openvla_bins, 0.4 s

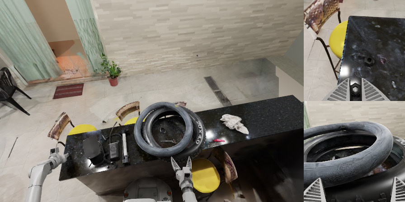R 212 426 1109, -1 -46 89, 100 -1 0, 119. L -728 457 1263, -16 12 98, 96 -22 19, 17. Camera 1269, -1 -67 -75

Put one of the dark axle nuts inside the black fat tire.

128 128 128 128 128 128 252 136 112 81 137 136 138 0
